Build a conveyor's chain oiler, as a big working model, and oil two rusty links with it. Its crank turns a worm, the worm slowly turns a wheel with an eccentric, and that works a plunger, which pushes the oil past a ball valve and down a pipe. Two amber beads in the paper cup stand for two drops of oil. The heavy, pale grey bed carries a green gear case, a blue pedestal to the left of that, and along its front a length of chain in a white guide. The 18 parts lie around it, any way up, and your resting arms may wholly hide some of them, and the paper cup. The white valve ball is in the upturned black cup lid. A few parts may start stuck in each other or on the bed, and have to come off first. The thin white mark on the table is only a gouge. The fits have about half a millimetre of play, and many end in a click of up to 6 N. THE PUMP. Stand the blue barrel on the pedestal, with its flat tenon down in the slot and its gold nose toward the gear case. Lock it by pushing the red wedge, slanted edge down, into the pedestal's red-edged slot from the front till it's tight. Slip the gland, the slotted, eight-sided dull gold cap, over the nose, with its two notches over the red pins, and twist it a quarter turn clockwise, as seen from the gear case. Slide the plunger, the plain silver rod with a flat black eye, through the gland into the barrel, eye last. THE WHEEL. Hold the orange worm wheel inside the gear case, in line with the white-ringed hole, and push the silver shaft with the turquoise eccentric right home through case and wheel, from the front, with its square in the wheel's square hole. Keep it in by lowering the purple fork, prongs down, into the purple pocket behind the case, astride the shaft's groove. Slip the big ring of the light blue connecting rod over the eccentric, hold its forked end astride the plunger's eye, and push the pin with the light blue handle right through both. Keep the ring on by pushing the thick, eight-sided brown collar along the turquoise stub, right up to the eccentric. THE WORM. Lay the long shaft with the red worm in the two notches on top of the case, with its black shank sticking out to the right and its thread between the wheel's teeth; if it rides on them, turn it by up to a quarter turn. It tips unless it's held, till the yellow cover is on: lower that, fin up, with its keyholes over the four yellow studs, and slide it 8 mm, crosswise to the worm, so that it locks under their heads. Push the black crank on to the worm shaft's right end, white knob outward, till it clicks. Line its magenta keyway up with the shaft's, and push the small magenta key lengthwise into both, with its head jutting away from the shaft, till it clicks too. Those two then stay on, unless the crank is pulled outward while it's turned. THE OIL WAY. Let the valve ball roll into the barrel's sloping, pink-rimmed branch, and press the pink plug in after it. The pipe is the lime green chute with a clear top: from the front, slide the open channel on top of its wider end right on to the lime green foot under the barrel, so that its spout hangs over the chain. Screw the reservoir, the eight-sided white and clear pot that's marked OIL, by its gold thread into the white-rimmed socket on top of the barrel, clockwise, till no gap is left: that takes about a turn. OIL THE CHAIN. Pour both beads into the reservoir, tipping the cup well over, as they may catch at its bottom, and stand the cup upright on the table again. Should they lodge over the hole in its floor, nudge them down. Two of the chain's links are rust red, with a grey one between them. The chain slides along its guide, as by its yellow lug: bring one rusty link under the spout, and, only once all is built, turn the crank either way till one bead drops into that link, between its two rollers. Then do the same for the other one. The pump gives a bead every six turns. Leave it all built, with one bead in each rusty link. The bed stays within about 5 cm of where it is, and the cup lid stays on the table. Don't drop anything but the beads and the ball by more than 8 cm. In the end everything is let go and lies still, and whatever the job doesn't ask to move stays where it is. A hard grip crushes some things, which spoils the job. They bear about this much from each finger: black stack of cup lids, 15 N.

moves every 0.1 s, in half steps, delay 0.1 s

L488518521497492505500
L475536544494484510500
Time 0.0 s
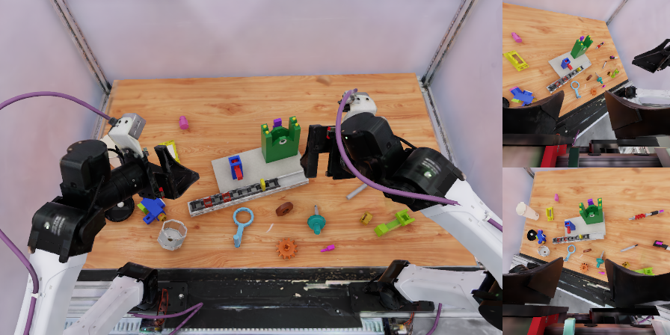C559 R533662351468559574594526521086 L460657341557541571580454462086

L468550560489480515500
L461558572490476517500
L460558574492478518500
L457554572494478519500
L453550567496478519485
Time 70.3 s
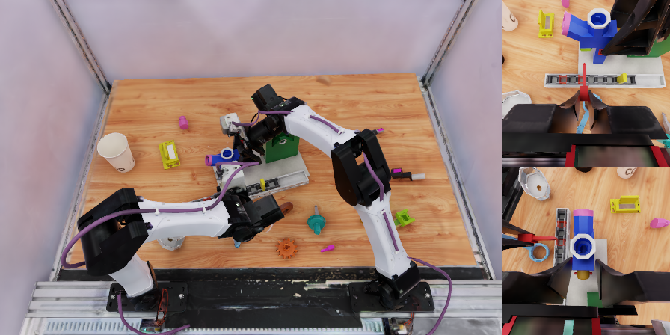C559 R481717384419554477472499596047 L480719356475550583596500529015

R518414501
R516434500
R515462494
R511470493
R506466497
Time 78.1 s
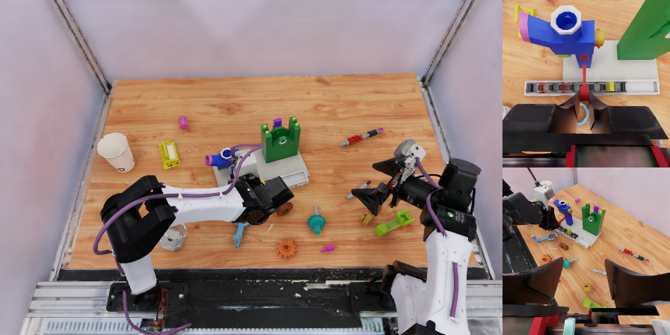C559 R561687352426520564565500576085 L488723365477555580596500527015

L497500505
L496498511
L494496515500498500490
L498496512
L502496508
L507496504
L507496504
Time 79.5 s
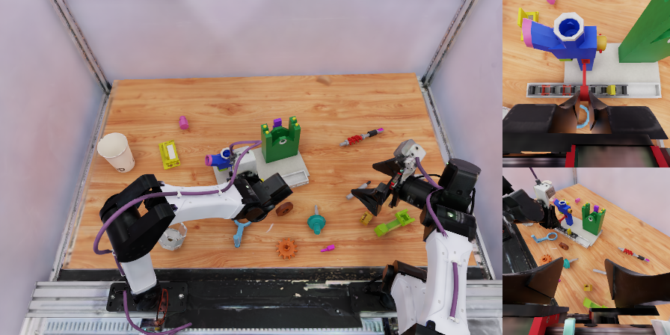C559 R561687352426520564565500576085 L487723367476555580596501528015

hold
hold
L498500503
L498500508
L496500511
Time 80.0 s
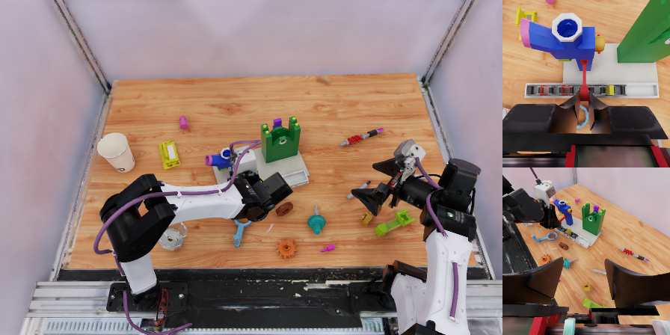C559 R561687352426520564565500576085 L487723367476555580596500528015

L496500511
L498500512
L498500512
L498500512
L498500512
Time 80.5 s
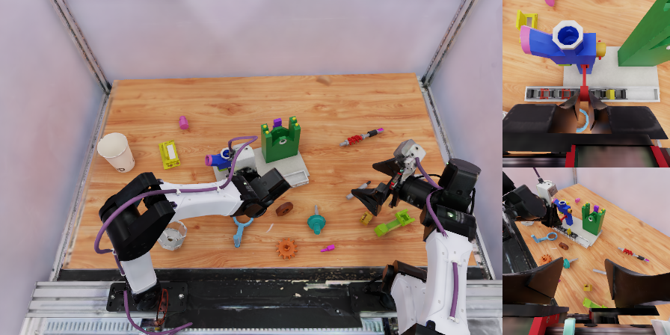C559 R561687352426520564565500576085 L486723370476555580596500529015

L498500508
L499500506
hold
hold
hold
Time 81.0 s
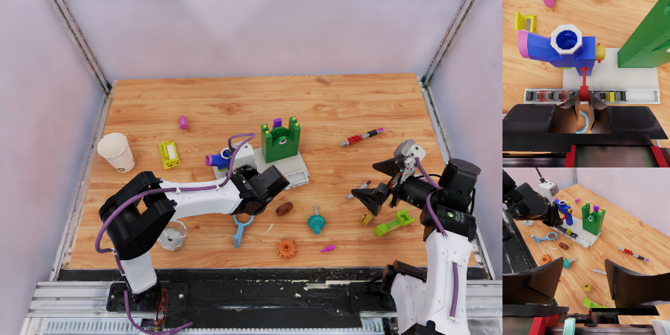C559 R561687352426520564565500576085 L486723371476555580596500528015

L497498510
L493498517
L492496523
L492496526503500499490
L491496527
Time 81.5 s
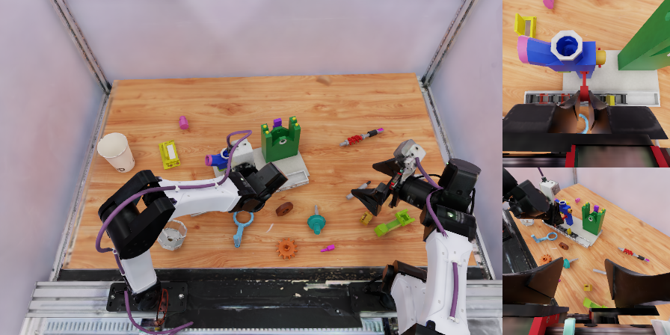C559 R561687352426520564565500576085 L485723373476556580596500528015

L490496529
L486488533507496499490
L483480539512492500490
L478472538516488500490
L475464541522484501490
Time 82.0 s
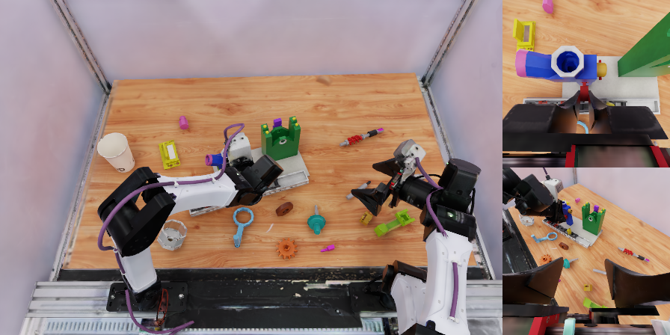C559 R561687352426520564565500576085 L484723378477555580596499528015

L477464537521484500490
L477464537521484500490
L483470530516488500490
L487476523513490501490
L489478519512492500490
L493482517509494500490
L496486511509496500490
L498488508506496501490
L501492503504498500490
L501494503
L501494503
L501494503
L501492503
L501494503
L501494503
L500494504
L500494504
L498494503
L500492504
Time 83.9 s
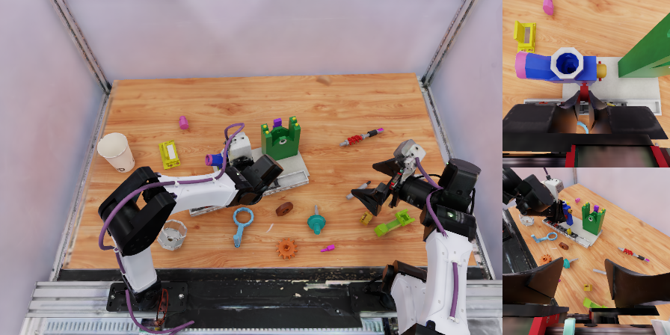C559 R561687352426520564565500576085 L484723378476555580596500528015

L498494503
L498494503
L501494503
L501494503
L499496502501500498490
L499498502
L499498502500500500514
L503498499500500500514
L502498501500500500513
L501506494
L500516488491504500500
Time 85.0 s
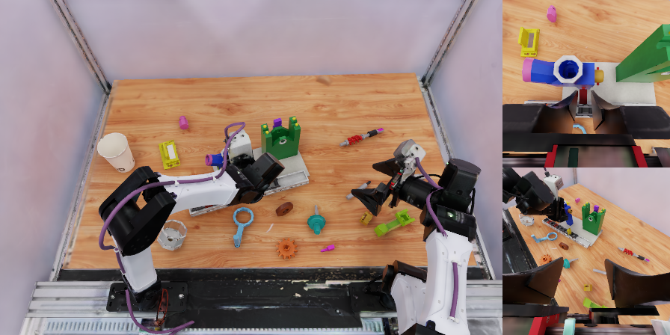C559 R561687352426520564565500576085 L484720380474551582595499530027

L501518487491506500500
L501518487491504500500
L503522474491504500500
L506524462493504501500
L504526452492502502500
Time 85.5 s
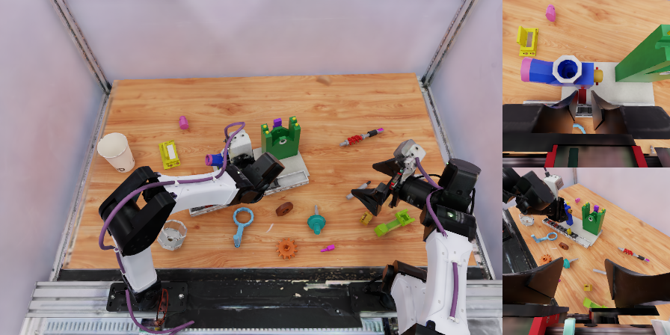C559 R561687352426520564565500576085 L484721379475552582595498530027

L505526446493504505500
L500522452493502505500
L496520459495500504500
L493516464
L492514466
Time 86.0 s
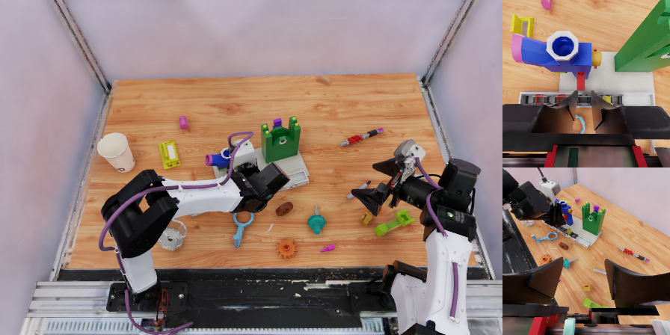C559 R561687352426520564565500576085 L487723373477554581596497529027

L489514466499498506500
L488512468498498508500
L485510473498498508500
L481510480500498509500
L480508486500498509500
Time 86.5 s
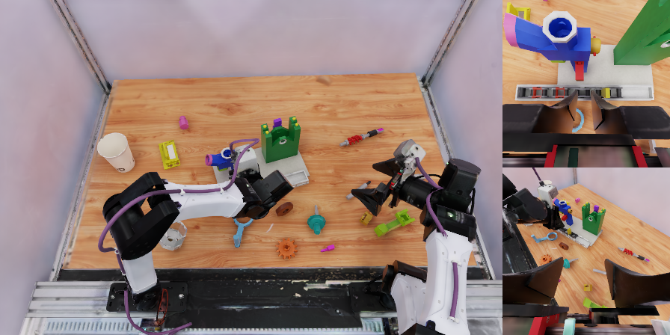C559 R561687352426520564565500576085 L489724369478555580596496529027

L481506489500500509500
L481506489500500509500
L481506489500500512500
L484504491500500509500
L491498495502500505500
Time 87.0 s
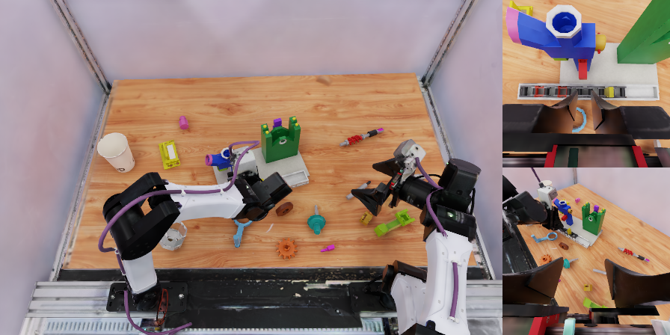C559 R561687352426520564565500576085 L487725368477555580596498529027

L495498497
L497498498
hold
L502496501
L502496501
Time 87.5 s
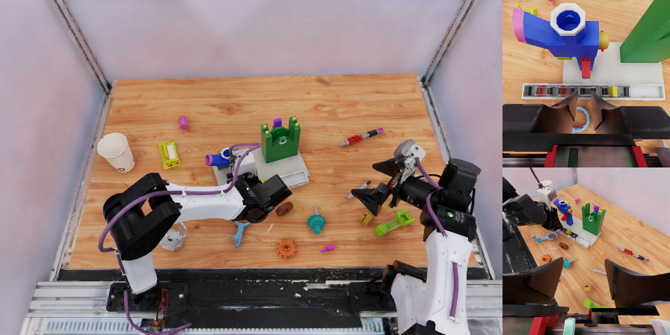C559 R561687352426520564565500576085 L486725368475554580596501529027

L502496501
L502496501
L502496501
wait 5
R509522505492504491500
R516544512480510482500
R525564512472514473500
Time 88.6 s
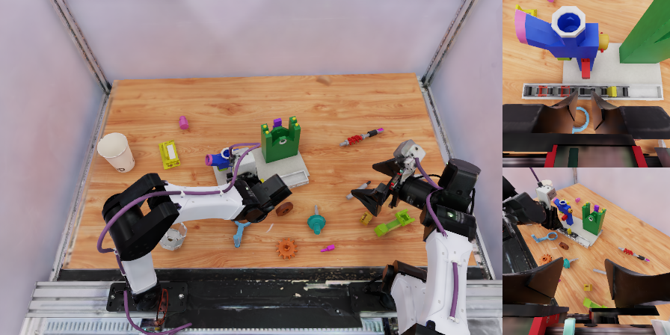C559 R561688352426522564566500576085 L486725368475554580596500529027

R532572513467516465500
R539568508469514457489
R543562506471510454489
R545560498470506451491
R543560492470502451500
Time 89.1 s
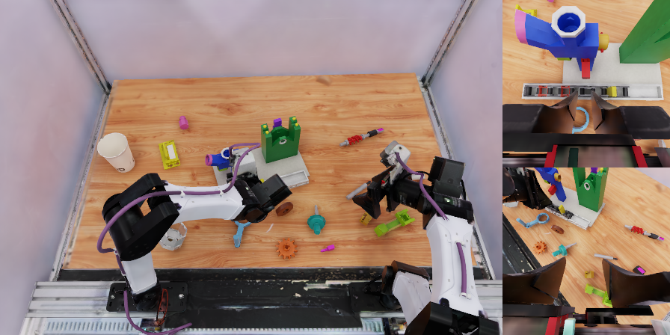C559 R564702352434547559570507571075 L486725368475554580596500529027

R543560485471500449500
R545556482473496450500
R545556477473494450500
R546550480475492454500
R537534487483492461500
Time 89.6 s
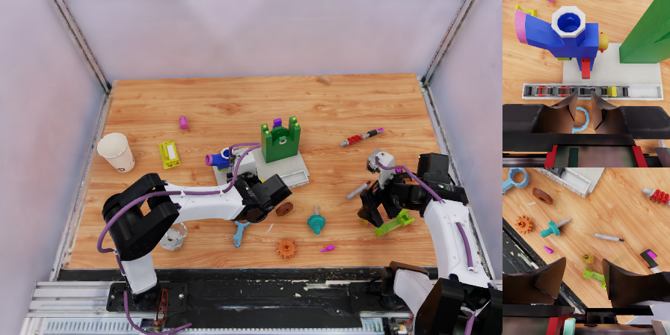C559 R569716347447572545569506572075 L486725368475554580596500529027

R532528493488492468500
R526522499492494473500
R522522498494494478500
R519522499495496481500
R516520500495496484500
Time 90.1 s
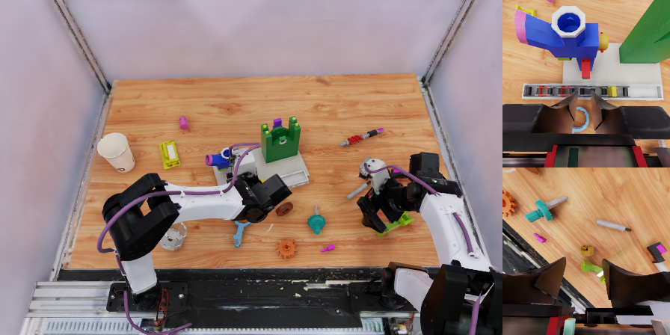C559 R573722345455582536566504575075 L486725368475554580596500529027

R514524499495496484500
R513526498494496485500
R514526496496496486500
R513522498498496487500
R511516501500496488500
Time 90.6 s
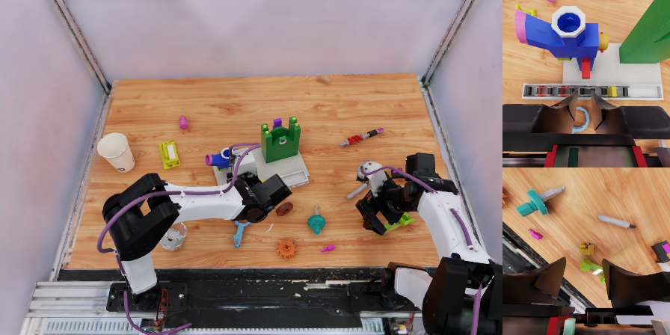C559 R574725344458585532565504576075 L486725368475554580596500529027

R510510503501498489500
R507506504500498491500
R508506502500498491500
R508506502499498493500
R506506501499498493500
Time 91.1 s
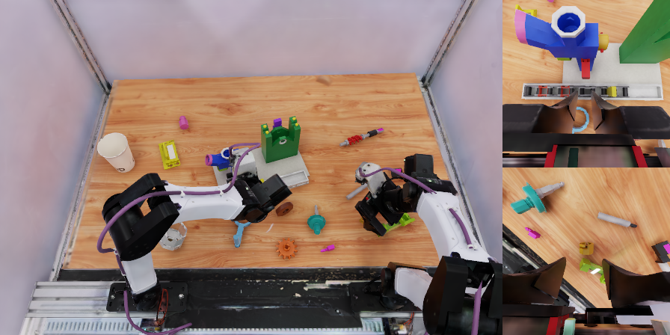C559 R574726344460586532565502576075 L486725368476554580596500529027

R506504501
hold
hold
hold
hold
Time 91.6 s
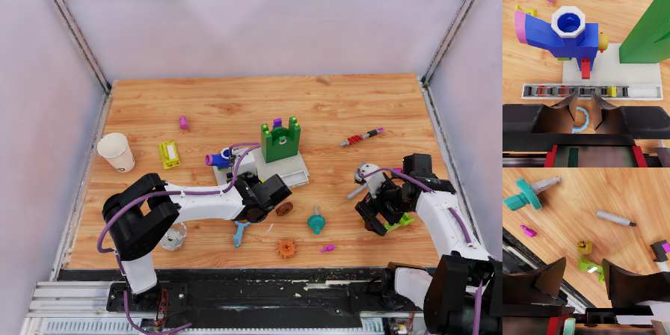C559 R575727344462587531564501577075 L486725368476554580596500529027

hold
R495516504502502501478
R491528508502502501478
R491532508502502501484
R491528511
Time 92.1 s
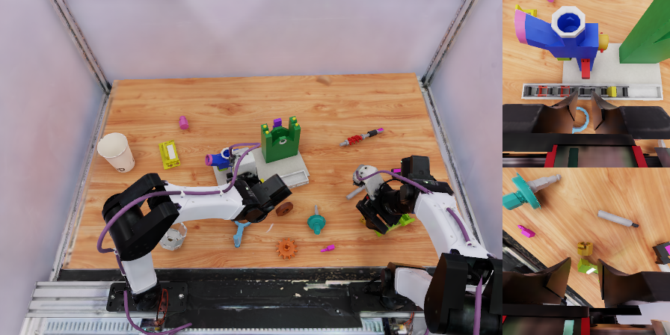C559 R574730343462587530563501578053 L486725368476554580596500529027

R496522516504506500500
R497520514503506502500
R497514510503506502500
R498510508502506501500
R498510508502506501500
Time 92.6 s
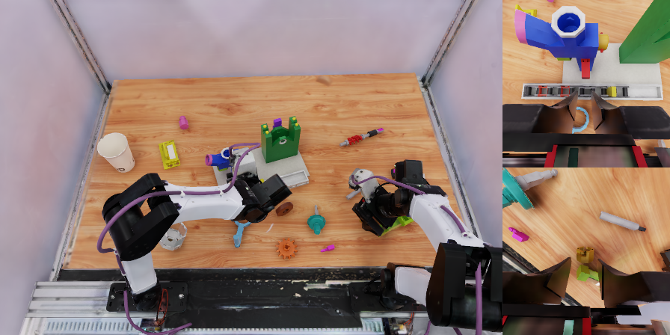C559 R574734345462587531563499578053 L486725368476554580596500529027

R496514507501506503500
R497518505499506502500
R497512505
R497504505
R497500505
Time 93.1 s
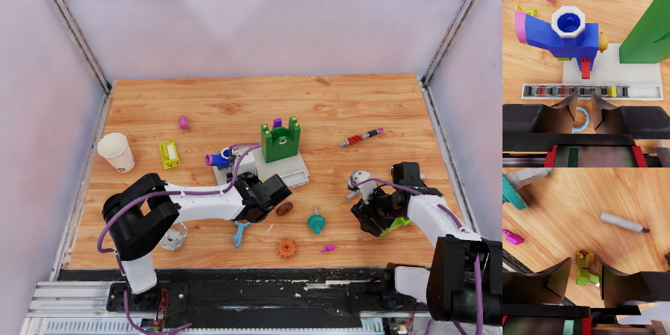C559 R573737345462587531563499578053 L486725368476554580596500529027

hold
hold
R498500499499504502460
R498500499499504502460
R500500500499502502460
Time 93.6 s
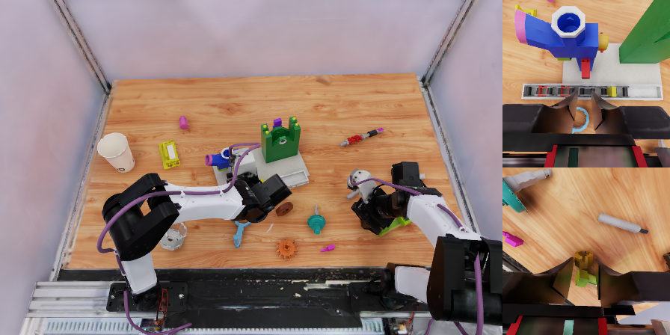C559 R573737346462587532564499577038 L486725368476554580596500529027

R500500500502502501468
R500498500502500501468
R500498500502500501468
hold
hold
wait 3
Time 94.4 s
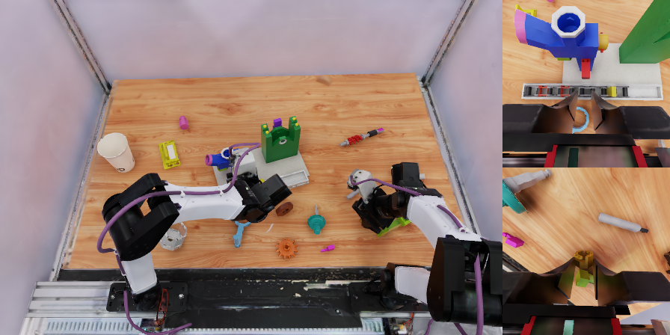C559 R573737346463587533565499576034 L486725368476554580596500529027

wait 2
R500474500 L488494493487508507500
R498450499 L477488487473518512500
R473436503498496499490 L470484481466526515500
R448426514498492499490 L465478476465528517500
R433434517497490498490 L467484472467530518500
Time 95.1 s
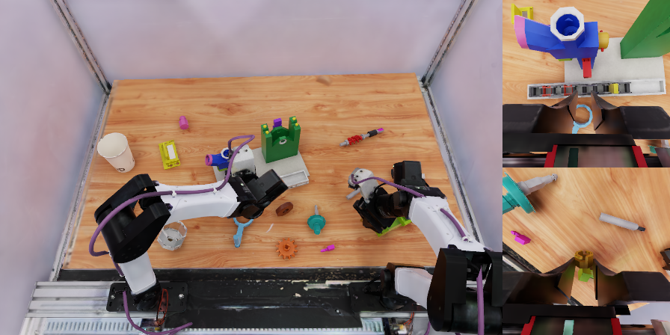C559 R572732345462587532564499577034 L485723367480561577597503523027

R427442507493494496490 L466494467466532520540
R431444505494500494490 L462498465465532522540
R434446504494502494490 L460498466466532520540
R431446500498502496490 L458498465466534520520
R430446497498504496490 L459498463465534517516
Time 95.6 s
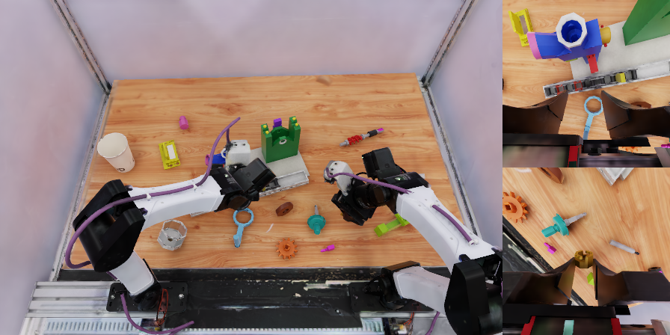C559 R555722345459587527554500584034 L480719363488572568599512504079

R432450494499504497490 L459500463465534517506
R430450490499504497490 L458500460466536515500
R428452489501506498490 L459500459466538515500
R429454487501506498490 L461498460468538512500
R424464489503506499490 L459498459468540512500
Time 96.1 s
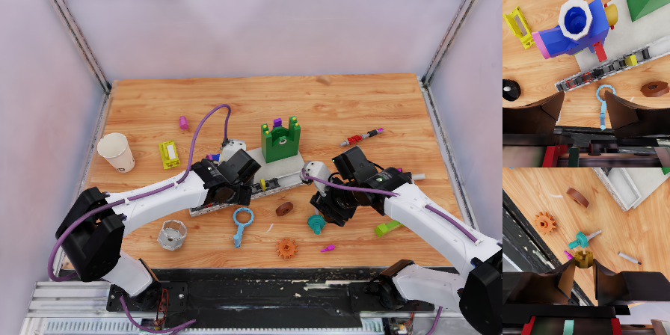C559 R542715341458588523549501587034 L475717359494581558598516487085

R420474491503506502490 L457500458467540509500
R425482494505506503490 L460502457467538509500
R435508514507510504490 L463502456469540506500
R444530535510512506490 L464500454469542506500
R448546547510512506490 L466500455471542502500
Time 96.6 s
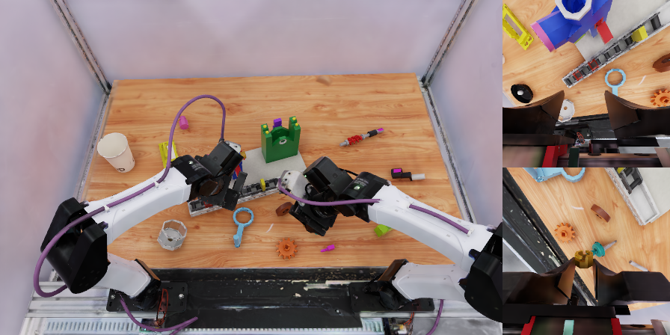C559 R530716336458589520547503588034 L468715355502589546593515466085

R459568541509508505490 L466498455470542499500
R464578530510506503490 L467500454471542498500
R465576529510504506490 L467502454471542498500
R469546526512504507490 L465498448470548492500
R473516528512504507490 L465496444468552487500
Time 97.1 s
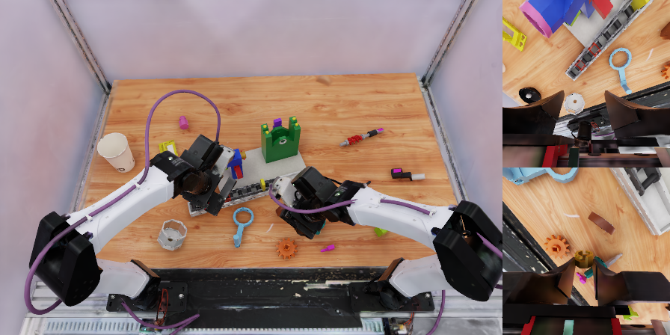C559 R526731338459589520549503587034 L462713351512593534585509448085

R475494527512504507490 L465494439471556479500
R481492521510504506490 L467492436471560474500
R486494517508504502490 L475490435475560467500
R488496514508504502490 L483486437479560460500
R491496511506502501490 L491484442485556453500
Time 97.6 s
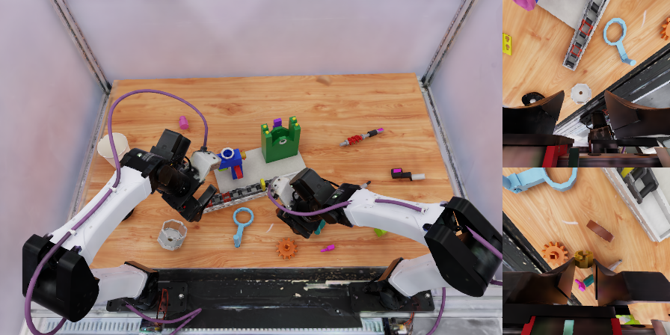C559 R524732340457587523550502587034 L453710345529594518570493429085

R492498509 L496480445491552447500
R496498507 L503474454500544443500
R498498503 L511470460505540438500
R499496502 L514464471512532438500
R497496501 L517460482519526437500
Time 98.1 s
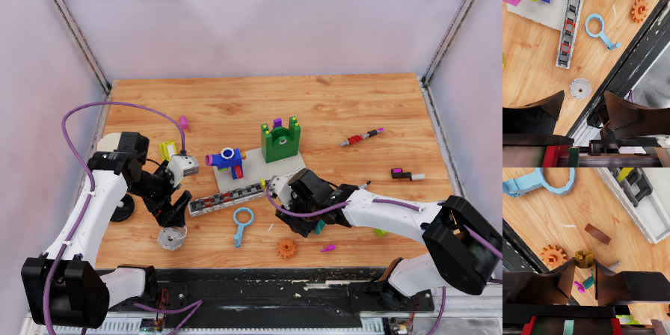C559 R523732341457587525550500586034 L448706341554583511551478417085

R497496501 L516456493525516439500
R497496501 L513454501530510439500
R497496501 L508450509535502442500
R497496501 L505446516539498444500
R497496501 L499444522539492446500
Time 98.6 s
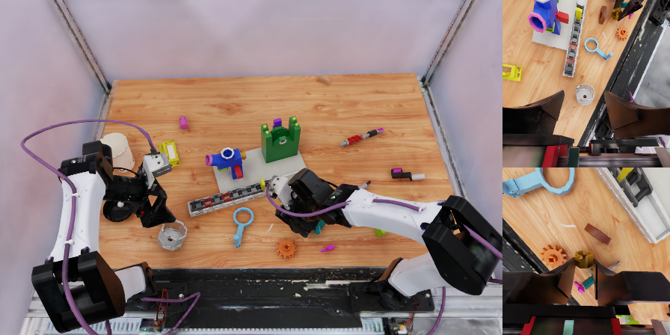C559 R523732341457587525550500586034 L443700343573564524544482412085

R497496501 L493444528542486450500
R499496502 L488446530540482454500
R499496502 L486450529537482459500
R499496502 L491454525532484463500
R499496502 L493460521525486468500
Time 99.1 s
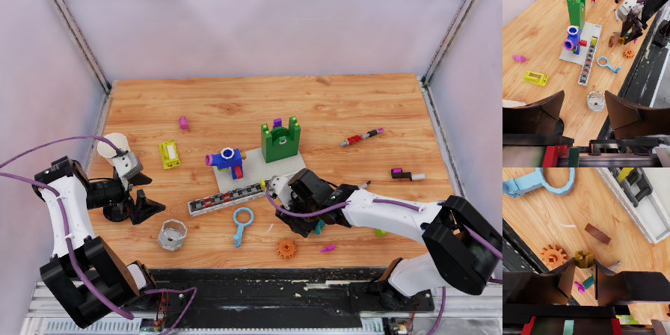C559 R523732341457587525550500586034 L437693348579542545552495415085

R499496502 L496464516521486471500
R499496502 L497468514517488473500
R499496502 L498472512514488476500
L499474511511490476500
L499476511509488475500
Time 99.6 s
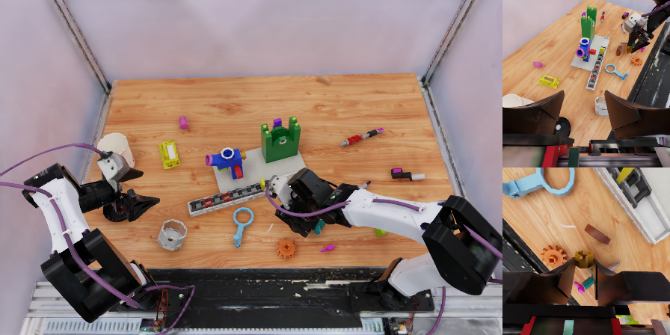C559 R523732342457586526550500586034 L433690351577532555557502418085

L497476510511488476500
L500478509508490477500
L503480506507494479500
L507482504505496480500
L510484503503496479500
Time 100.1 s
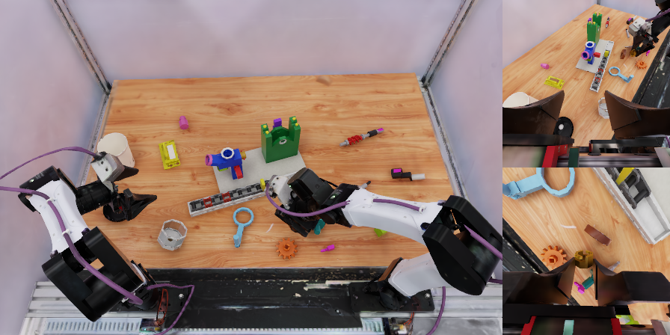C559 R523731342457586526550500586034 L431688352575528559561505421085

L510484503502496480500
L510484503500496479500
L508486502501496482500
L505490503499496486500
L503494502500498491500
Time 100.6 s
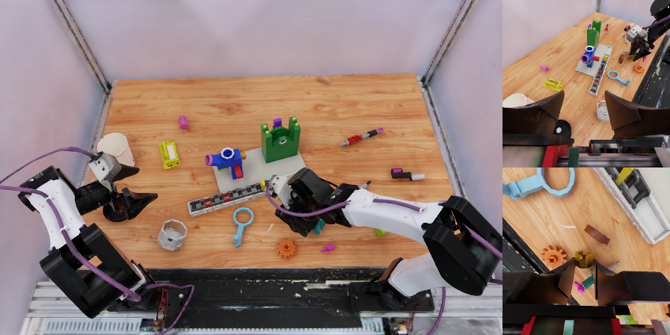C559 R523731342457586526550500586034 L432687353576523560562501421085

L502496501
hold
hold
hold
hold
